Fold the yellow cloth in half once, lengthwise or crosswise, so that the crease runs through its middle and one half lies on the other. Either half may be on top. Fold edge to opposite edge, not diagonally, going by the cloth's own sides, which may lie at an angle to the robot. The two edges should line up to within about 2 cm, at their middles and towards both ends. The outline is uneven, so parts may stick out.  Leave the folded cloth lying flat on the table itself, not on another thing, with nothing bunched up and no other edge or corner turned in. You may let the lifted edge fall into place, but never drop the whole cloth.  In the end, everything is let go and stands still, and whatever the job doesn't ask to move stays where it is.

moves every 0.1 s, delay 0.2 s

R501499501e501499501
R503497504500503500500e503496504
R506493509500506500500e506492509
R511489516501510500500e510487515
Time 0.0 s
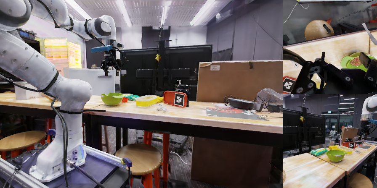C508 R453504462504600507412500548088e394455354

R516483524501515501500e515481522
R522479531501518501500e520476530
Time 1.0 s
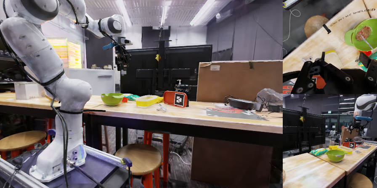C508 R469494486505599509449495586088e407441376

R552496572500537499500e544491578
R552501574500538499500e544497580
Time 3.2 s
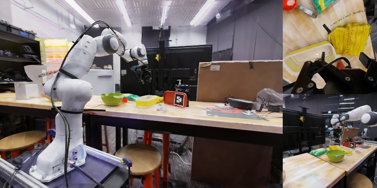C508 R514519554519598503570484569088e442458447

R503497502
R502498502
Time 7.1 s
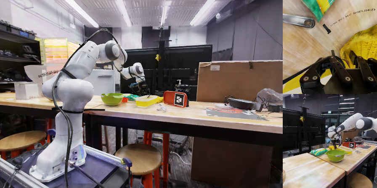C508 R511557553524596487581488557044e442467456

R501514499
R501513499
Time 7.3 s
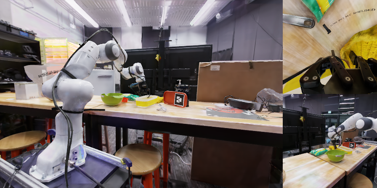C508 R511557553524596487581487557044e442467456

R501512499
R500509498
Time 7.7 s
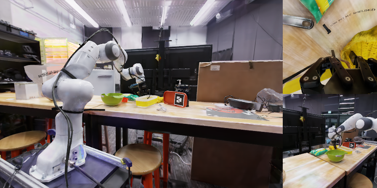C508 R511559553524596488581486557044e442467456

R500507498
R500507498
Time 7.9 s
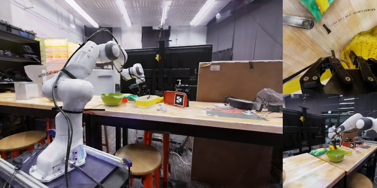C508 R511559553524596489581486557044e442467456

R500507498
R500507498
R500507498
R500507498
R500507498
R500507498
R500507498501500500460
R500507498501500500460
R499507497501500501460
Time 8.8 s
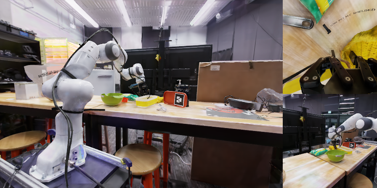C508 R512559553525596489581486557041e442467456

R495509495499500502469
R493510493498501503479
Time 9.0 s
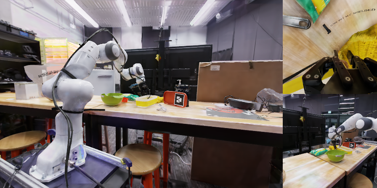C508 R513558554526596491580484557021e442467456

R492511493498501503482
R492510493498501503483
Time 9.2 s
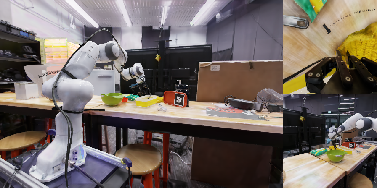C508 R513558554526596491580483557017e442467456

R492510493498500503483
R492510493498500503490
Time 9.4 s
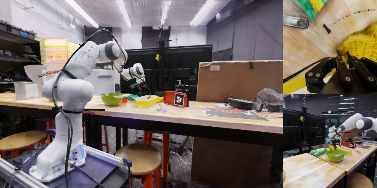C508 R513558554526596491580483557017e442467456

R492510493498500503490
R492510493498500503490
R492510493498500503490
R496498496498500503490
R500485498498500503490
R503473500498500503490
R506461503
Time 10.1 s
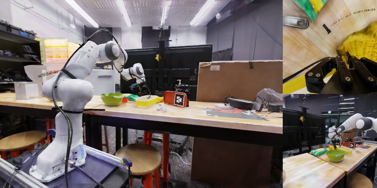C508 R513558554526596490581484557017e442467456

R508446505500495502485
R509436506501490501487
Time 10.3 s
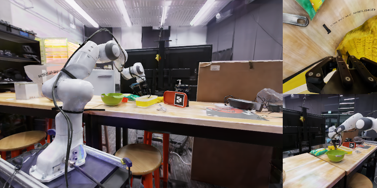C508 R514554553526596489581484556013e442467456

R508429503501487501488
R507424500501485501488
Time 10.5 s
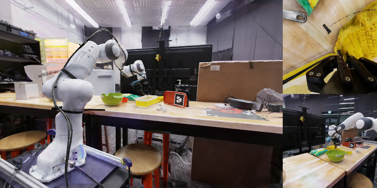C508 R516547555527596490580483558012e442467455

R506422497501485501488
R505422496501484501490
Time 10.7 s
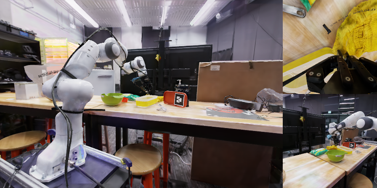C508 R518538555528596493576482563012e442465454

R505423496501484501490
R504424496501484501489
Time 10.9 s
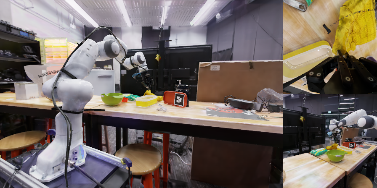C508 R520527555530595496571481568010e442463452

R505425497502484501490
R505425498502484501490
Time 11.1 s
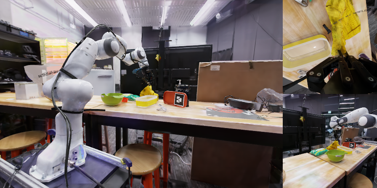C508 R522517554531595498566480573010e442462451

R502445499501488502490
R498465500501491502490
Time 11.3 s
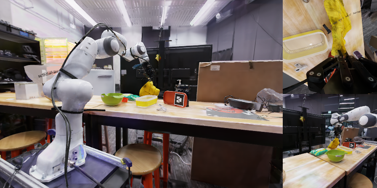C508 R523507554532595501560479577010e443461450

R495483502501494503490
R494492503500496503490
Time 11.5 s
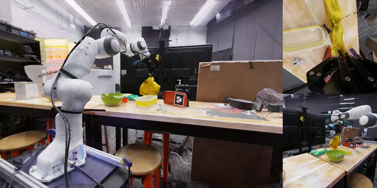C508 R525500553533594503557478579010e443461449

R494494502500497504490
R495493502500497503490
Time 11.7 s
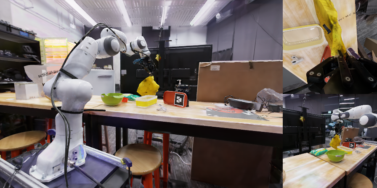C508 R524500553533594503556478580010e444461449

R496493502501498503490
R498494502
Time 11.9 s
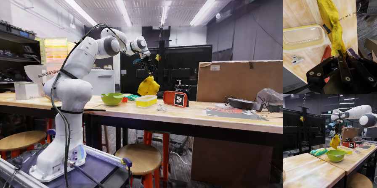C508 R524500553532595503556479580010e444461449

R499497501
hold
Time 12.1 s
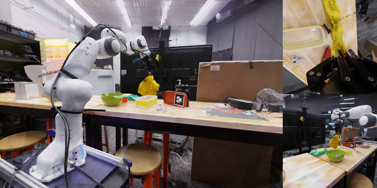C508 R523498554530595504555479581010e444462450

hold
hold
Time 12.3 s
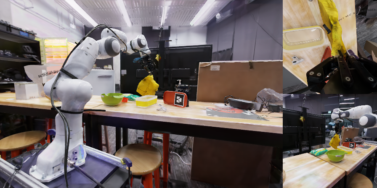C508 R523498554530595504555479581010e445462450

hold
hold
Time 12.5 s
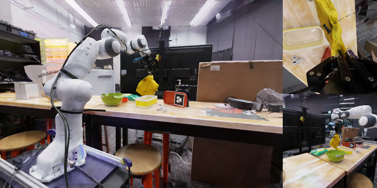C508 R523498554530595504555480581010e445462450

hold
hold
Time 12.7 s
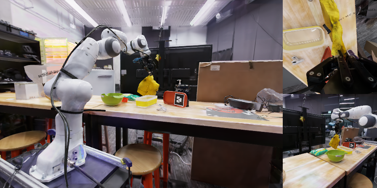C508 R523498554530595504555480581010e445462450

hold
hold
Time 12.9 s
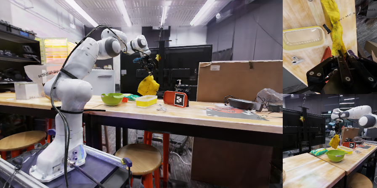C508 R523498554530595504555480581010e445462450

hold
hold
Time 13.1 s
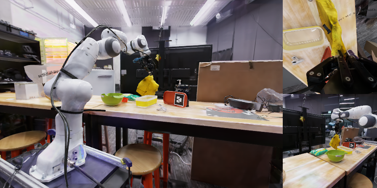C508 R523498554530595504555480581010e445462450

hold
hold
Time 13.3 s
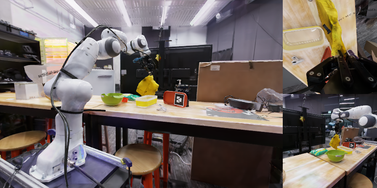C508 R523498554530595504555480581010e445462450

hold
hold
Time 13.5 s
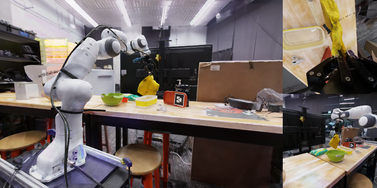C508 R523498554530595504555480581009e445462450

hold
hold
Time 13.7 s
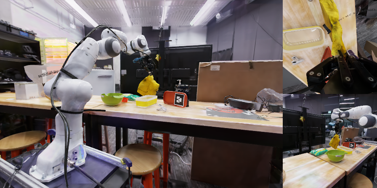C508 R523498554530595504555480581009e445462450

hold
hold
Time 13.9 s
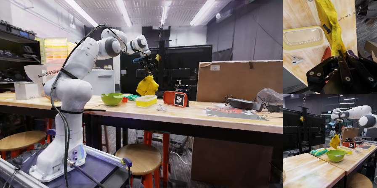C508 R523498554530595504555480581009e445462450

hold
hold
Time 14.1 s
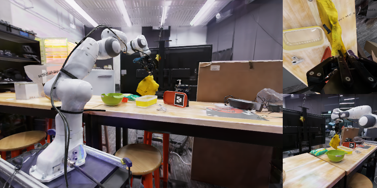C508 R523498554530595504555480581009e445462450

hold
hold
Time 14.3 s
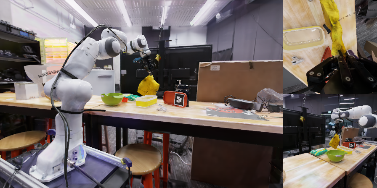C508 R523498554530595504555479581009e445462450

hold
hold
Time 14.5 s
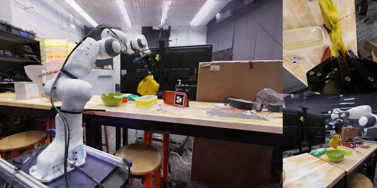C508 R523498554530595504555479581009e445462450

hold
hold
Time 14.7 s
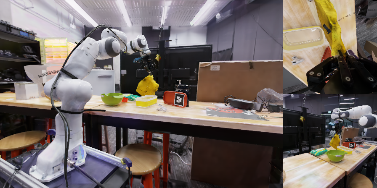C508 R523498554530595504555479581009e445462450

hold
hold
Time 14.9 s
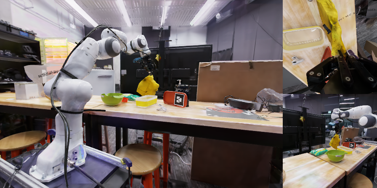C508 R523498554530595504555479581009e445462450

hold
hold
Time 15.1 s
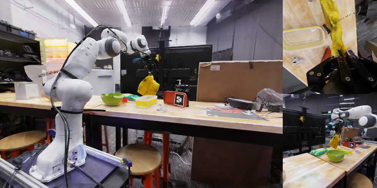C508 R523498554530595504555480581009e445462450

hold
hold
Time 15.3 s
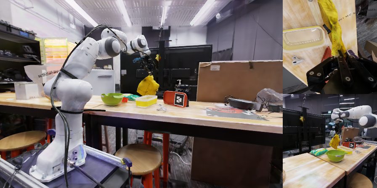C508 R523498554530595504555480581009e445462450

hold
hold
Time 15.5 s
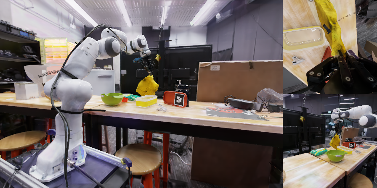C508 R523498553529595504555480581009e445462450

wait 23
R503500500499505494491
R505500501498511489491
R508505506498515486491
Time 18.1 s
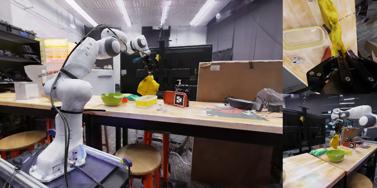C508 R523498554531595504556479580009e444462450

R509511512499516485491
R514521521502512487491
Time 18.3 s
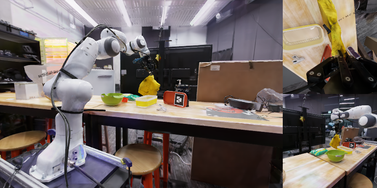C508 R524498554537593500560476576009e443462451

R519530527505508490491
R519529525505504493491
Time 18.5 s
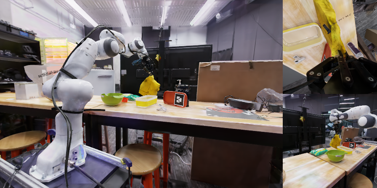C508 R525500556544590497564471572009e442464453

R520531524505503494491
R519532525504502494491
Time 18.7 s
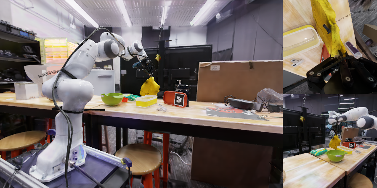C508 R527505560547588499564466569009e442466455

R515528522503502494491
R513533522502502494491
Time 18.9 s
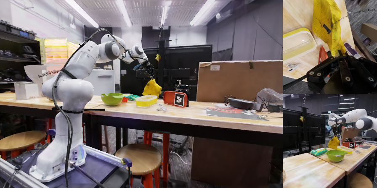C508 R530509563550587501564463567009e442468457

R512536523501502493491
R510529518501501494491
